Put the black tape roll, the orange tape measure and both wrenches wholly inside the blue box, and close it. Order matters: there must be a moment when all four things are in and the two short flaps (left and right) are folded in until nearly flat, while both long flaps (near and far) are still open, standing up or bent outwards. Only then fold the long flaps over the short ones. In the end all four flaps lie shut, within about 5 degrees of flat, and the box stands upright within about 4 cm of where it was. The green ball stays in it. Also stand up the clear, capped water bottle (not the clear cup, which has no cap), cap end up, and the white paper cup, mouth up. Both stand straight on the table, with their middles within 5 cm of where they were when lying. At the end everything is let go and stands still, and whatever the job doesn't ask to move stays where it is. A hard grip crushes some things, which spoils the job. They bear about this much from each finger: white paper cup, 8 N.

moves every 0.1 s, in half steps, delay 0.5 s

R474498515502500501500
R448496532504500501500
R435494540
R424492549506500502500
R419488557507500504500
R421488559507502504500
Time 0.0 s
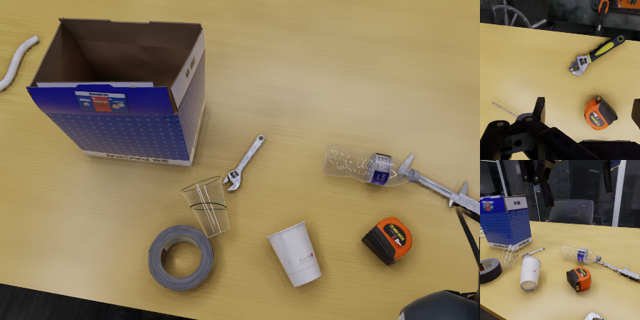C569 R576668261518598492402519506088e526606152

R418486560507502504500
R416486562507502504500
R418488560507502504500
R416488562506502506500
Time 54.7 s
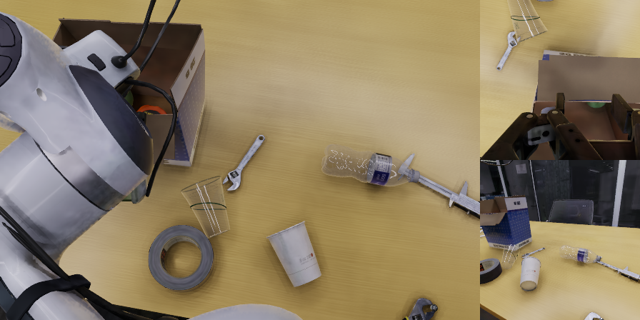C569 R447660320501598520400501500053e523600213

R523590459510506503500
R521590458510506503500
R521590460510506503500
R520588462510506503500
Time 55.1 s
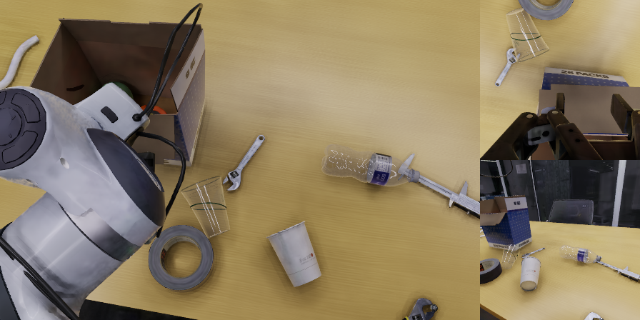C569 R449673312502598521400502499053e524598205

R520586464510504501500
R521584467510504501500
R520578469511504499500
R517558478510504501500
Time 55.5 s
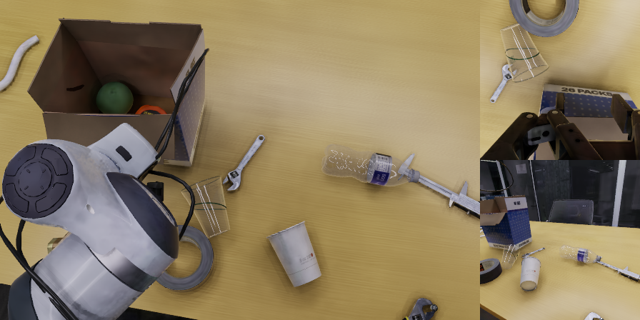C569 R450688306501598521400501499053e525597202

R514550483510502501500
R512544489510502501500
R511542491510502501500
R509538490508502500500
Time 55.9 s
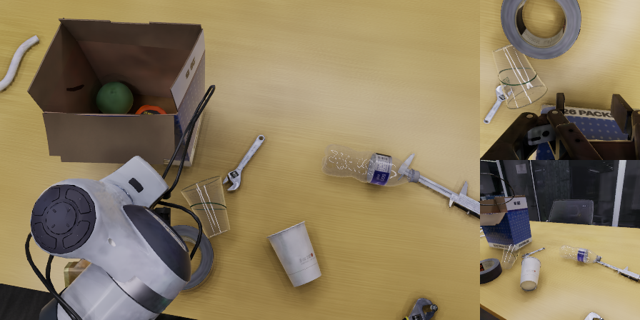C569 R450701301500598521400500499053e524597202

R507534492508502500500
R506528495508504502500
R506524495508504502500
R507522498508502502500
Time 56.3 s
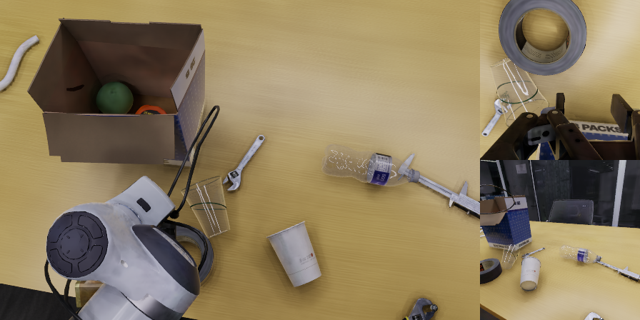C569 R451708298500597523400501499053e524597202

R507520498508502502500
R507520498508502502500
R507514498508502502500
R506510500508502500500
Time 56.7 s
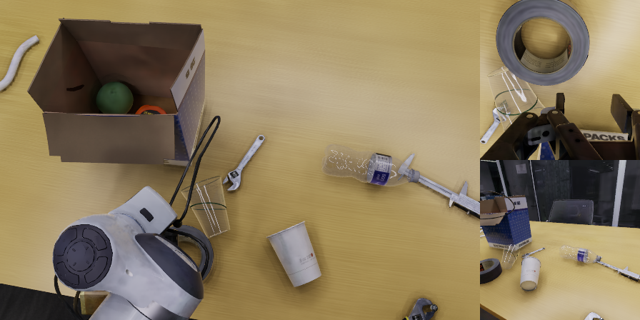C569 R452714296501597523400501499053e524597203

R506506502506504500500
R506502502506504502500
R506502502506502502500
R506502502506502502500
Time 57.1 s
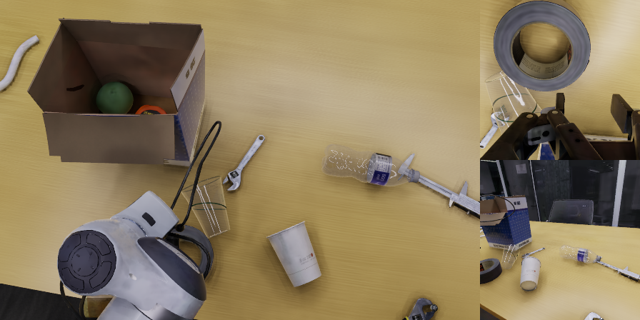C569 R452717295500597523400501499053e524597204

R506502502506502502500
R506500500
R504498499
R504496499
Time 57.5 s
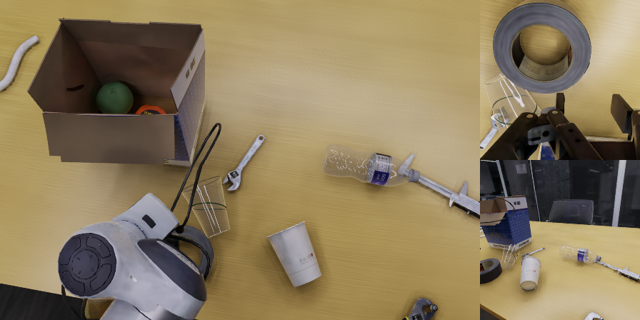C569 R452717295500597524400501499053e524597204

R503494499
R503494499
R502496501
hold
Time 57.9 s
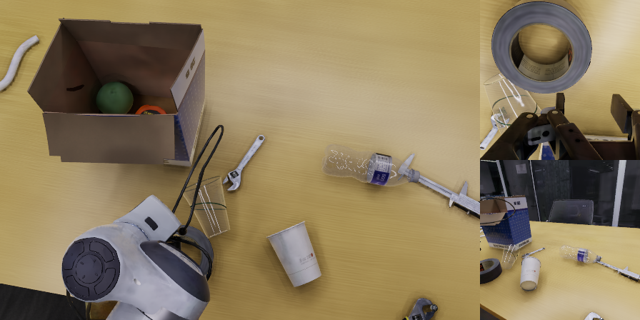C569 R452718295500597525400500500053e524597204

hold
hold
hold
R500528487
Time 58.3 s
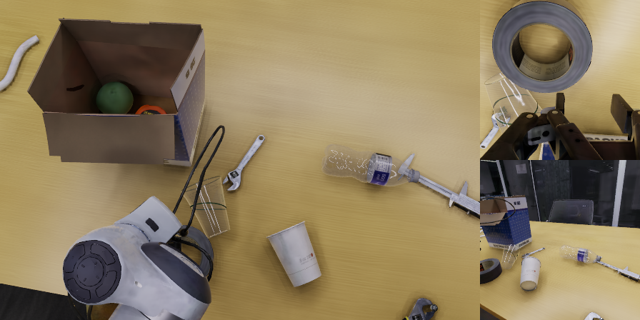C569 R453718295500596526400500500053e524597203

R499556477
R498562474
R495572477
R492570485
R490564491
R489552495
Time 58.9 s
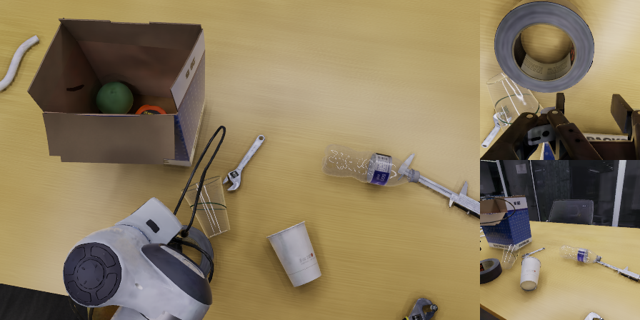C569 R453718295500596527400500500053e524597203

R490546499
R491538503
R494534506
R494532506
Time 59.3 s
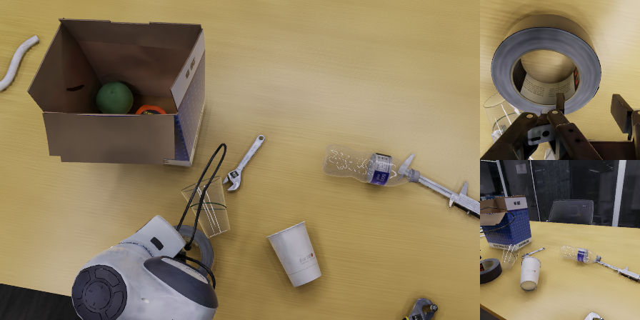C569 R454726291501596528400501500053e523598206

R493530508
R493530508
R493530508
R493526510
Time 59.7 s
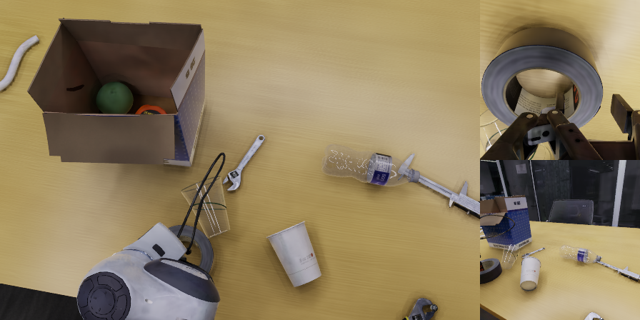C569 R453733289501596527400501499053e523599212

R491520510
R489514509
R488508511
R488506511
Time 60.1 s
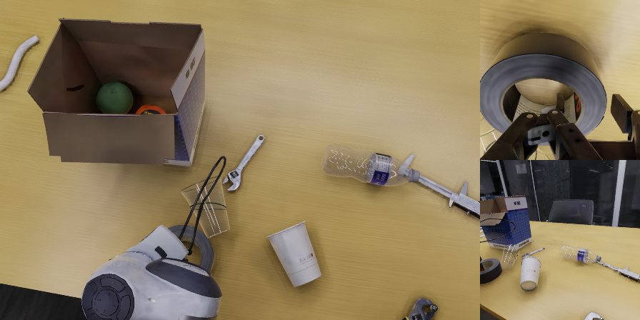C569 R454736289501596527400501500053e522600214

R488506511
R489506509
R492506506
R494506505
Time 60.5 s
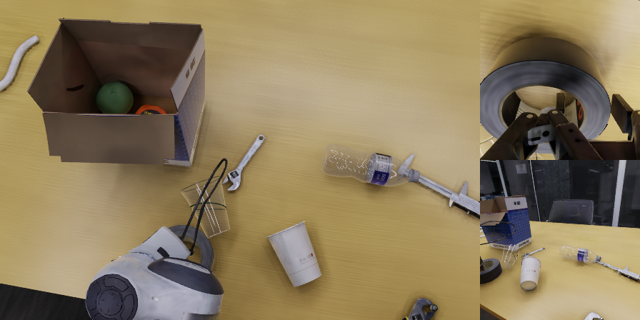C569 R454738289500596527400501500053e522601216

R497502501
hold
hold
hold
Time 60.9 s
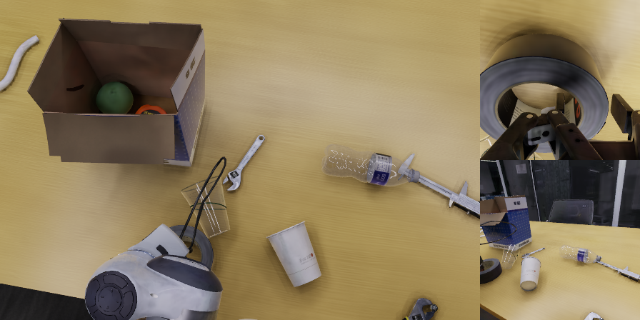C569 R453739290500596527400500500053e522601217

hold
R503498499
R503498499
R503498499
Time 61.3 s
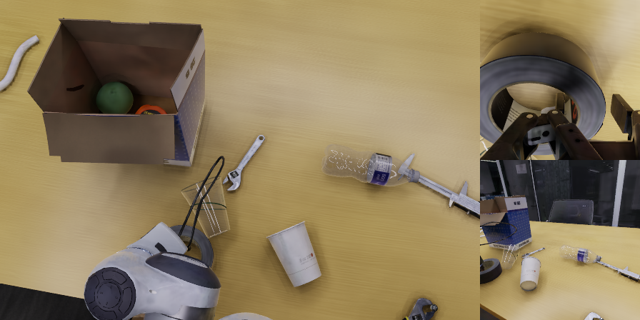C569 R452740290500597526400500500053e522602219

R503498499
R503498499
R503498499501500498460
R503498499501500498460
R503498499501500498460
R504498499501500498460
R504498499501500498469
R504498499501500498473
R504498499501500498473
R504498499501500498473
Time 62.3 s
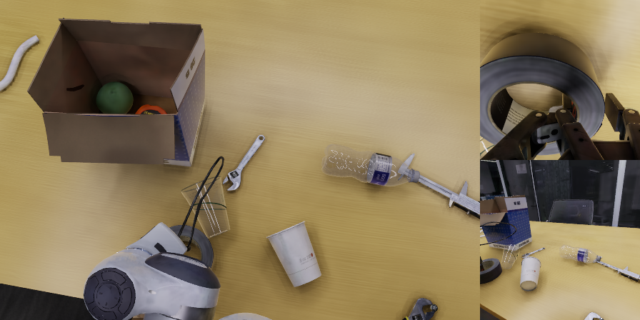C569 R452740290500597526400500500036e522602219

R504498499
R504498499
hold
hold
